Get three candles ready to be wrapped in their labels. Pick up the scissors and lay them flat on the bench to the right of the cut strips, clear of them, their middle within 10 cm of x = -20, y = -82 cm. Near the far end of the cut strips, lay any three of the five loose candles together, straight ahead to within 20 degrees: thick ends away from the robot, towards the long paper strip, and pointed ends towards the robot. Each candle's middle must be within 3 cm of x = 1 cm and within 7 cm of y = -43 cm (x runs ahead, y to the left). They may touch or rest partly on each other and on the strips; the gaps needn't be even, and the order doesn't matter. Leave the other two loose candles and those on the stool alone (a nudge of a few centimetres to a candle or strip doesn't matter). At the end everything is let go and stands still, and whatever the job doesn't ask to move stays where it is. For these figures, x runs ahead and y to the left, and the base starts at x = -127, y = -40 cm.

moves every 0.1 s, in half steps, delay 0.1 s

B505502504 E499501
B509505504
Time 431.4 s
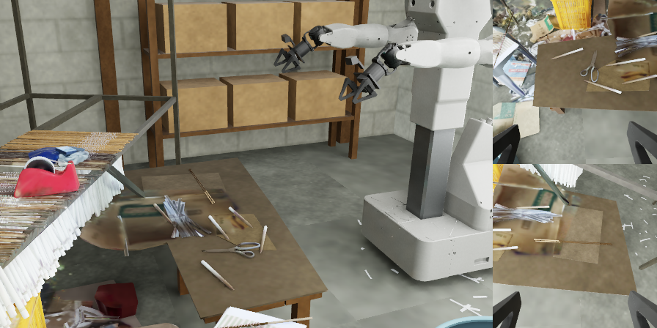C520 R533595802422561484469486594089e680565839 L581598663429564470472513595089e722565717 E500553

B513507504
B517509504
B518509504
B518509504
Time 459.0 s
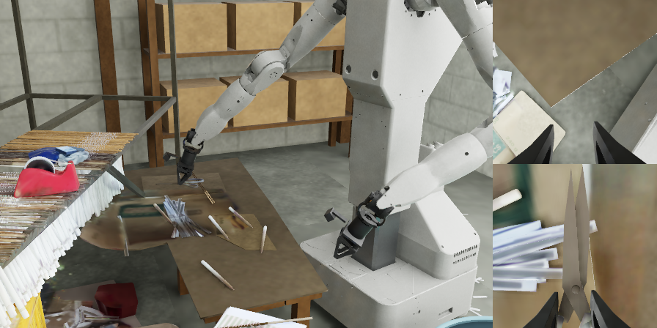C520 R426711763464593497494501600027e521587738 L568704591453586518539502592032e686604602 E500553

R484518537 L504500505
R488518523 L493488503
R483518539 L493492496
R484514530
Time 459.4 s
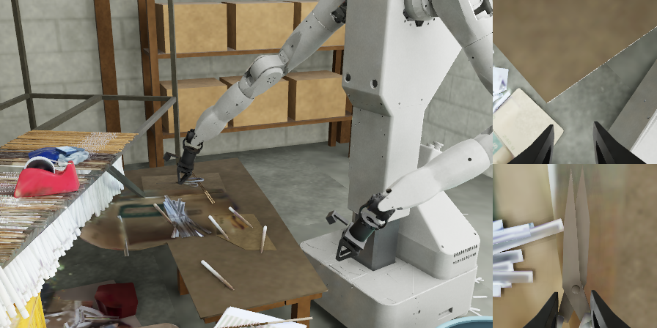C520 R425714770465594497494501600027e520591742 L568705592453586519539501592032e690609601 E500553

R487512518 L504500500
R485512524 L502498504
R487514518498498499490 L500492504
R481516535502498501490 L498494499
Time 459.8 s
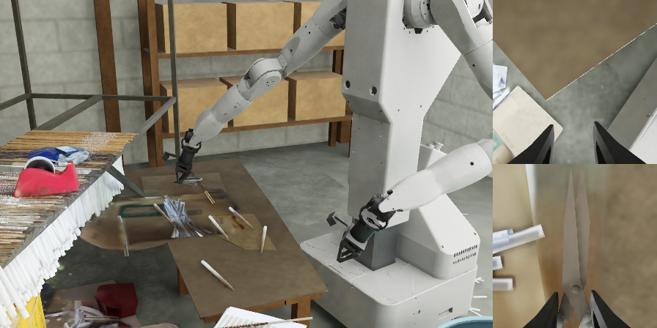C520 R423716774465594497494501600027e519595744 L569705592453586519539501592032e692612600 E500553

R483514527500498500490
R481518531499498502490
R484516518498498499490
R482518529500500500490 L499496502
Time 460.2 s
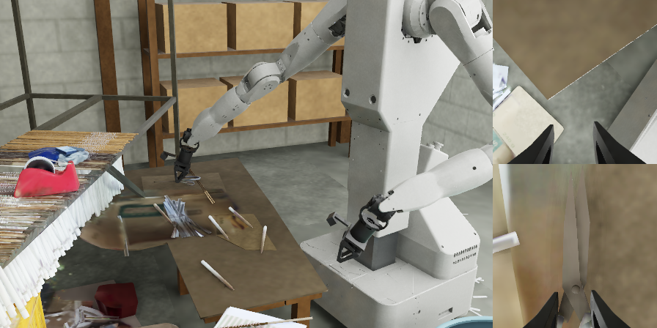C520 R420717780465594497493501600027e517599747 L569705592453586519539501592032e694618599 E500553

R483516520
R482522526 L500496500
R482524529 L501496503
R482522522 L501496503
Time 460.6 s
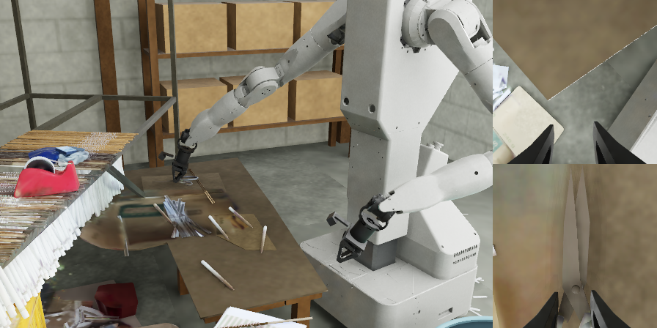C520 R416719785464593497493500600027e515605750 L569705592453586519539501592032e697624597 E500553

R485522521
R487524520
R491522515 L500494500
R491520511 L499492502
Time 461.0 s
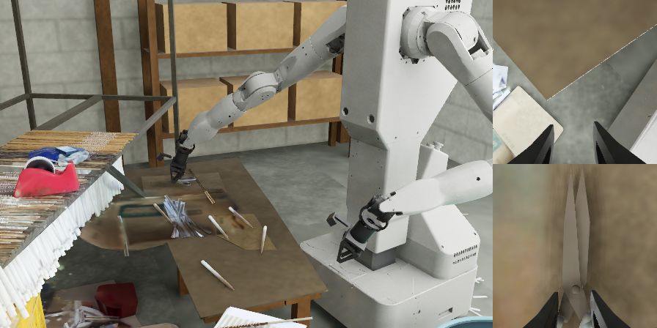C520 R415722790465594497493500600027e514610752 L569705592453586519539501592032e699630595 E500553

R493516507 L500492500
R494516506 L500492500
R492516505 L500494500
R493518503 L500496500
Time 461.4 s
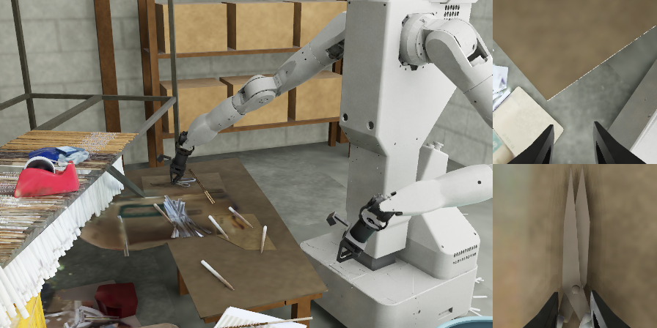C520 R414725792465594497493500600027e514614753 L569705592453586519538501592032e700634594 E500553

R496514500498498499516
R498508496498498499516
R498502496498500499515
R496502495 L498494499
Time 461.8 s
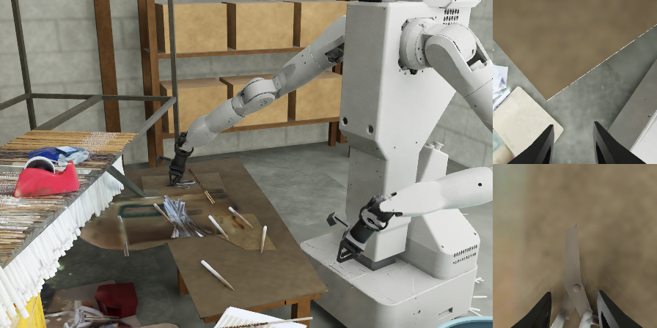C520 R413725792465594497493501600041e513616753 L569705592453586519539501592032e700636593 E500553

R499504497 L498494499
R501504498
R501504498
hold
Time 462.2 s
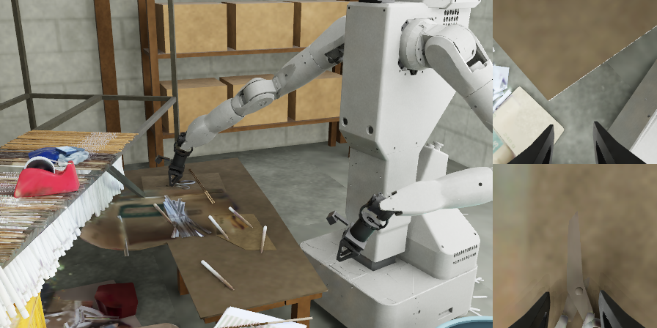C520 R412725792465594496493501600041e514616754 L569704592453586519539501592032e700636593 E500553

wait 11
R479494499499500513500
R458484495499500525500
R468482499499500521500e537520544
R499490509502498508500e548522555
R511490509501498503500
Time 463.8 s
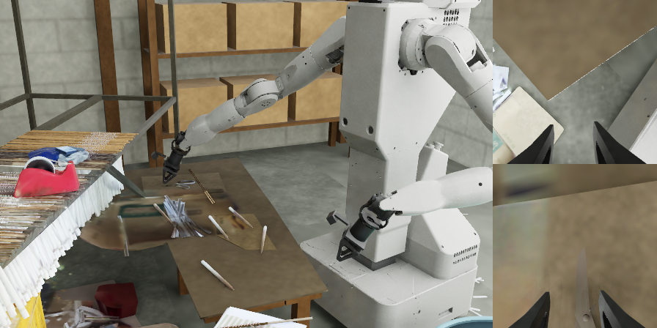C520 R405721789454588495492502600041e519618760 L569704592453586519539501592032e700636593 E500553

R512484512501500506500
R506480506500500507500
R514486499
R529492499501498503500
